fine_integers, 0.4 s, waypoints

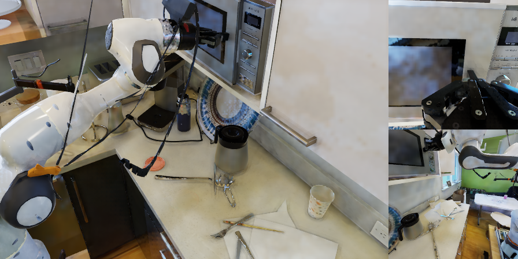R 686 189 679, 98 0 -18, 0 -100 1, 0. Camera 176 -581 1032, 37 70 -60, 88 -47 0
68633,18917,67917,24124,126,20093,10

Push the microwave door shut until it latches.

70760,18769,67938,24069,140,20215,0
